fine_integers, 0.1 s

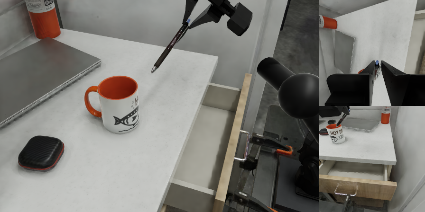R 331 -85 376, 53 -9 -84, -85 -5 -53, 9. Camera 172 477 644, 28 -70 -65, -93 -37 0
33145,-8537,37590,-19680,19133,-6565,926

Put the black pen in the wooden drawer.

27629,-10632,34954,-15485,22928,-4954,0
